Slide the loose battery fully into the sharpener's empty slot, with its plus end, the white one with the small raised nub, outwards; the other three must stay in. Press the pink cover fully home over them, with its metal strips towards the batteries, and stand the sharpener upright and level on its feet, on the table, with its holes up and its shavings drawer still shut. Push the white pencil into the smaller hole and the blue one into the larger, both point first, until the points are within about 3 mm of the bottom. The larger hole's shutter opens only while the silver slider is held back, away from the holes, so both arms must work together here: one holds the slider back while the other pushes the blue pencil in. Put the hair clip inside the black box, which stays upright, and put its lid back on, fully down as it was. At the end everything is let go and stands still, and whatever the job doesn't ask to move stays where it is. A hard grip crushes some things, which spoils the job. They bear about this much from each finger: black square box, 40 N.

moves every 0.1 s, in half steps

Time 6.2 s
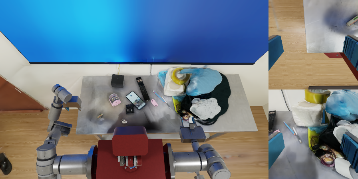C564 R597779330497538592600500503074e596740196 L403778343500600498600500502075e387748304

L504506502502502499500e501504497
L519518506505512494500e502512489
L533536509508520490500e500524476
L544552511513528486500e499534464
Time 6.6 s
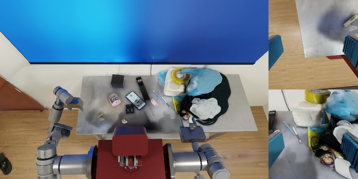C564 R597779330497538592600500503074e596740196 L407784345505600502600495491075e387751300

L552564512516536484500e500542451
L558568511520538484500e501544441
L563568507525540483500e499544432
L564566505526544485500e499542428
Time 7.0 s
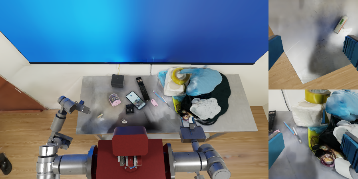C564 R597779330497538592600500503074e596740196 L418799347518597515591489461075e387760287

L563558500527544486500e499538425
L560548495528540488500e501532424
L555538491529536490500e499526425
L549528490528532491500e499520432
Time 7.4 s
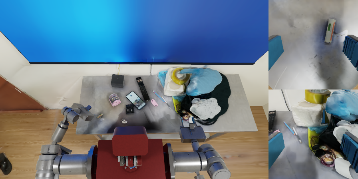C564 R597779330497538592600500503074e596740196 L428809347531591528575495434075e386766272

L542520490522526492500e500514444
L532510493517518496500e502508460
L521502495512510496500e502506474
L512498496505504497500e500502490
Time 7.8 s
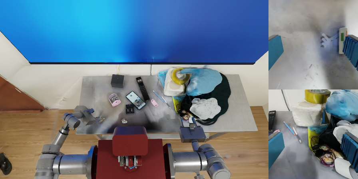C564 R597779330497538592600500503074e596740196 L433812345536587533567501426075e386768264

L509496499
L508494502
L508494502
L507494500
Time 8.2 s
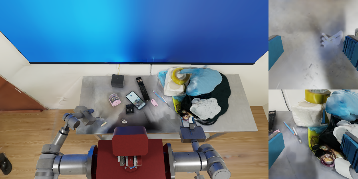C564 R597779330497538592600500503074e596740196 L433812345536587533567501426075e386768263

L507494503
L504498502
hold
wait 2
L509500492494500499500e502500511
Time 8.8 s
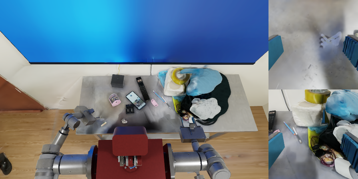C564 R597779330497538592600500503074e596740196 L434812345536587532567500426075e386768265

L528502471480502499500e507496534
L544500450466506504500e512492560
L541494440462508509500e517488571
L526490446469506514500e516486562
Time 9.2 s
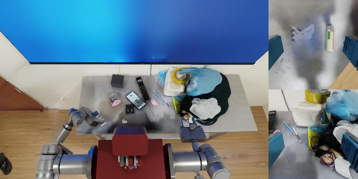C564 R597779330497538592600500503074e596740196 L441812334533594510565485426075e388767274

L509490464481504511500e510490542
L503494486493502505500e504496517
hold
hold
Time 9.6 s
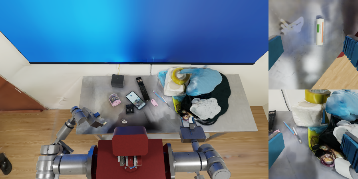C564 R597779330497538592600500503074e596740196 L442811331530595504565483426075e390766278

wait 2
L507510500500500500495
L513520498500500500495
L509516496500502500493
L509516496500502500493
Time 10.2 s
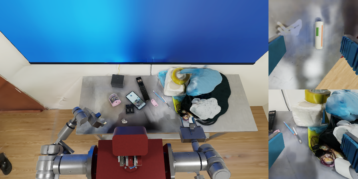C564 R597779330497538592600500503074e596740196 L444813331530595504565483426067e391766278

L513522498500500500493
L511516498500500500493
L509514496500500500493
L512520496500500500493
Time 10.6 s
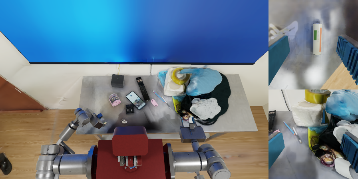C564 R597779330497538592600500503074e596740196 L446817331530595505565483426057e392767277

L511516498500502500493
L511516498500502500493
L511520498500500500493
L508514497500500500493
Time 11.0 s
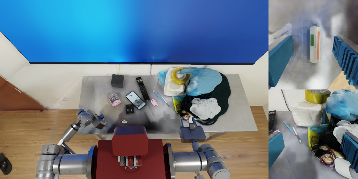C564 R597779330497538592600500503074e596740196 L448821330530595504565483425048e393768275

L503510498500500500493
L503514501500500500493
L503514501500500500493
L502510499500500500493
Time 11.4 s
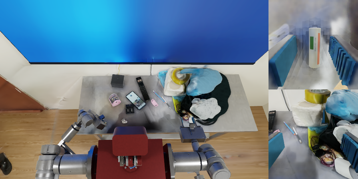C564 R597779330497538592600500503074e596740196 L449823330530595504565483426038e394768275

L500504500500502500493
L500500500500502500493
L500500500500500500493
L500502500500500500493
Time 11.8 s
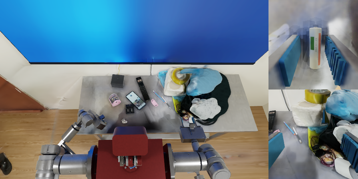C564 R597779330497538592600500503074e596740196 L449824330530595504564483425029e394768275

L499502498500500500493
L499500498500500500493
L500500500500500500493
L500500500500500500493
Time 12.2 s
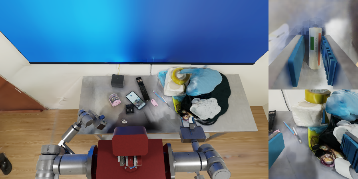C564 R597779330497538592600500503074e596740196 L449824330530595504564483425019e394768274

L500500500500500500493
L500500500500500500493
L500500500500500500494
L500500500500500500494
